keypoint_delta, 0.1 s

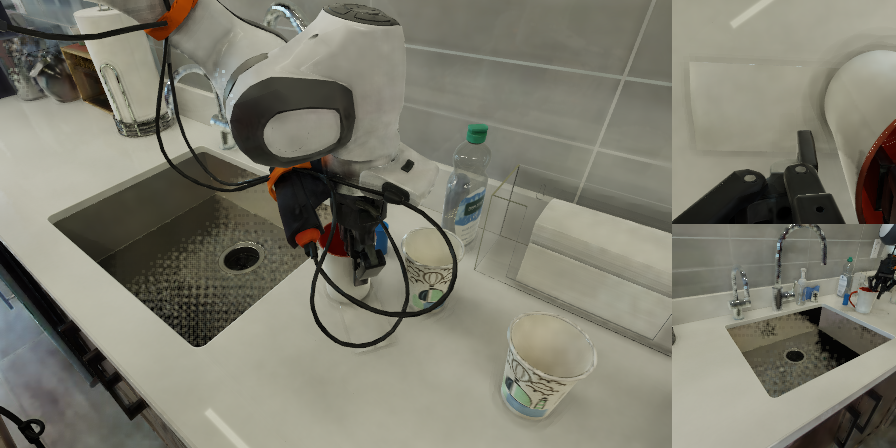R 11 417 417, -3 100 6, -28 -7 96, 27. Camera 498, -3 62 79, 100 5 0

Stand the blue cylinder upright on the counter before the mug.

R498493502503500497500499505
